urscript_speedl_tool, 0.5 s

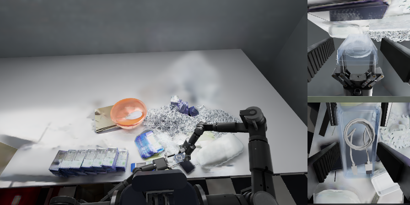R 210 1194 509, -22 97 -9, -38 0 92, 62. L 174 1209 495, 90 24 36, -37 1 93, 74. Camera 1280, -1 74 67, 100 1 0

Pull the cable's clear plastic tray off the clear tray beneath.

speedl(in_tool([0.000, 0.000, 0.000, 0.00, 0.00, 0.00]), a=5) # right
rq_move(57) # right
speedl(in_tool([0.000, 0.000, 0.011, 0.00, 0.00, 0.00]), a=5) # left
rq_move(0) # left
